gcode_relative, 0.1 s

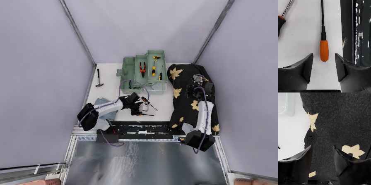R 252 -355 209, 70 6 -71, 8 -100 -1, 49. L 145 54 73, -5 -57 -82, -99 10 -1, 50. Camera -177 29 982, 49 2 -87, 1 -100 -2

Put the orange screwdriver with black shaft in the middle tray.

T1 G91 G1 X0.0 Y0.0 Z0.0 A0.0 B0.0 C0.0 S49.7
T2 G91 G1 X0.0 Y0.0 Z0.0 A0.0 B0.0 C0.0 S49.8
